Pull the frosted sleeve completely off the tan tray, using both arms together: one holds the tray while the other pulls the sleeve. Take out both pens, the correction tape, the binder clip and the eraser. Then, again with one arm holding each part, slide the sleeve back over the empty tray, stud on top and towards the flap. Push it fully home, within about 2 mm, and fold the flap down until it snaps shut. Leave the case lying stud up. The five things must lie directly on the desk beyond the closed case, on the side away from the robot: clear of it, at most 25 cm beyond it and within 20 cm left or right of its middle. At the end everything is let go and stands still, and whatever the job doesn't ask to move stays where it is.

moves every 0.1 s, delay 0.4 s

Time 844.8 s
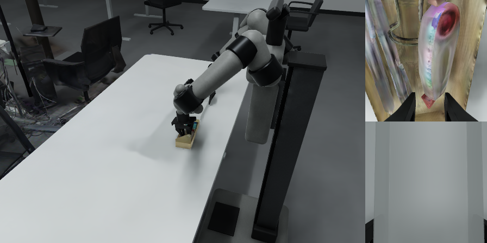C536 R527718591483586453406500534074e591607603 L504715509515598485594481473025e505624449

L506502501e499498503
L505502500e499498503
L504502500
hold
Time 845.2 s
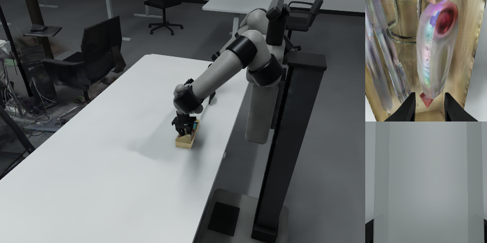C536 R527718591483586453406500534074e591607603 L505715509515598485594481473025e505624449

hold
L501501501500501500506
L502502501500501500507
L502504501500501501505
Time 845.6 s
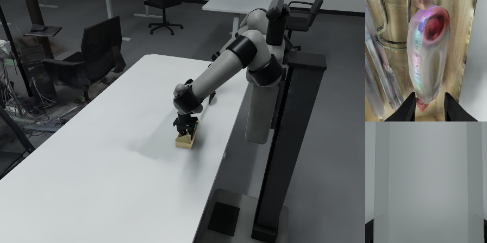C536 R527718591483586453406500534074e591607603 L507716509517597484594479474025e505624450

L502505500
L502507500
L502506498
L504506500
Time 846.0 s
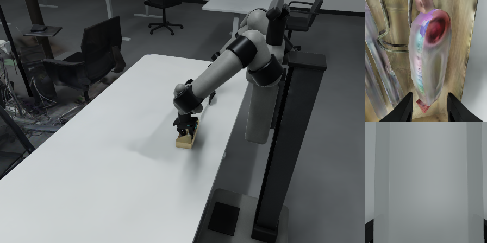C536 R527718591483586453406500534074e591607603 L507716509516597485594480473030e505625450

L505507501e499500505
L505508502e499500506
L500500500500500500500
L500500500
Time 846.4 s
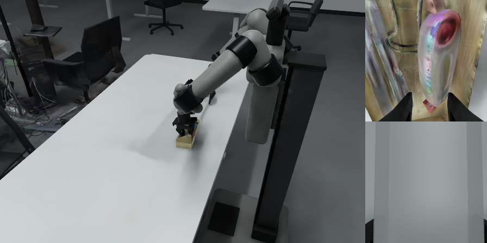C536 R527718591483586453406500534074e591607603 L505716510515598484594482473031e505625451

L501500499
L503501499
L504497499500499498496
L504494498500499497500
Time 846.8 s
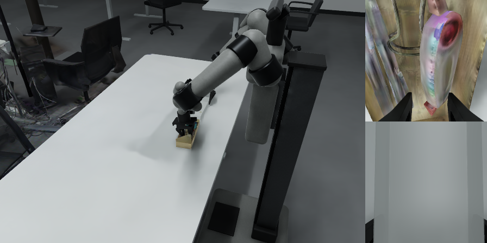C536 R527718591483586453406500534074e591607603 L505717510514598484595482474031e504624452

L505495496
L504497495
L506500497
L506502497
L506504498
L506504498e500498502
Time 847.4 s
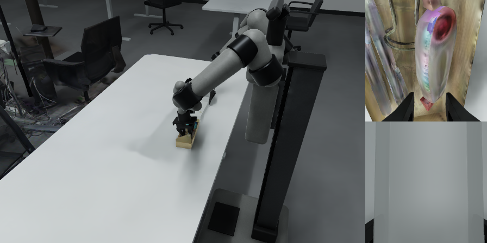C536 R527718591483586453406500534074e591607603 L506715510515598485595481474027e504623451

L506504498e499497503
L505505496
L502503500
L503504500
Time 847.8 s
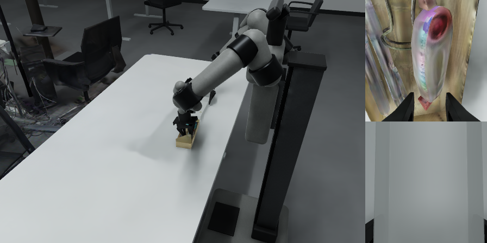C536 R527718591483586453406500534074e591607603 L507715510515598485595481474027e504623451

L504505499
L505507499
L504506499
L505504499
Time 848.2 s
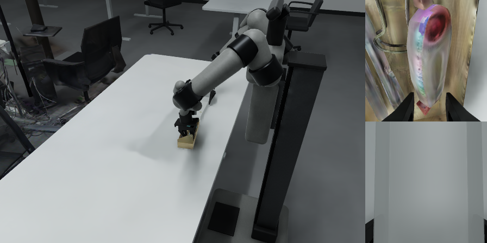C536 R527718591483586453406500534074e591607603 L508717509516598485595480474027e504623451

L505503499
L505503499e500499502
L506503499
L506503499
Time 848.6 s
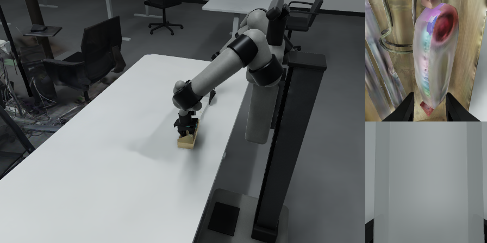C536 R527718591483586453406500534074e591607603 L507717509515598484595481474027e504623452

L502501500
hold
L501500501500499500506
L501499502500499500506
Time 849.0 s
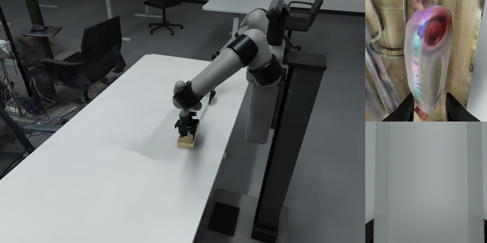C536 R527718591483586453406500534074e591607603 L508718508516597484595480474027e504623452

L501499507500500500505
L501500509
L501500507
L500500506
L501500506
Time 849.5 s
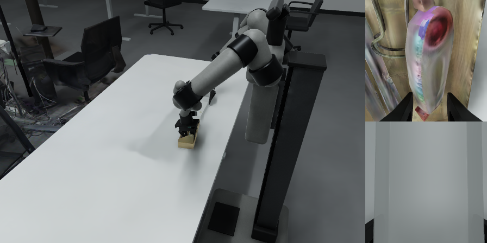C536 R527718591483586453406500534074e591607603 L508718509516598485595480474030e504623452

L501500506e499497509
L502501505e499496508
L500501505501500502500
L499501506503502503500
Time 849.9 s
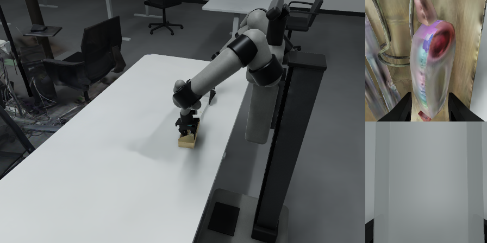C536 R527718591483586453406500534074e591607603 L509718512515598485594481473032e504624455

L500502506503502503500
L501501503502502502494
L501502500501501501494
L501502499500500500488
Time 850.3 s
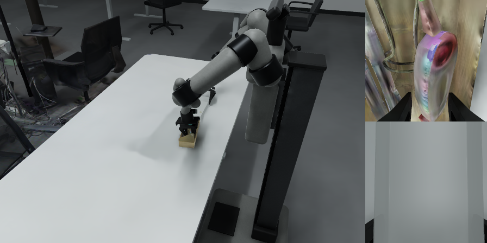C536 R527718591483586453406500534074e591607603 L509718514515598485595482475032e504623457

L501502500500500500488
L501502500500500500488
L501502499501500500488
L501502499500500500494
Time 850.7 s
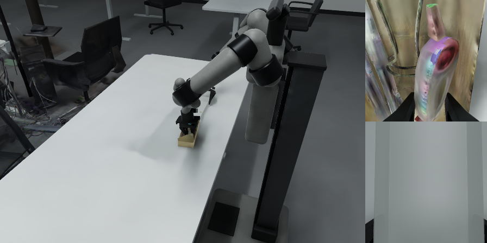C536 R527718591483586453406500534074e591607603 L509718515512598487595484473025e504623457

L501502501500500500494e500498502
L501502500500500500494
L501501499500500500504
hold
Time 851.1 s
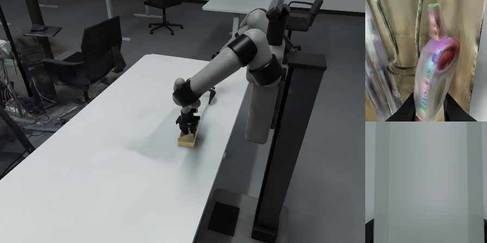C536 R527718591483586453406500534074e591607603 L509718515512598487595485472024e504623457

hold
hold
L500498499
L499494499
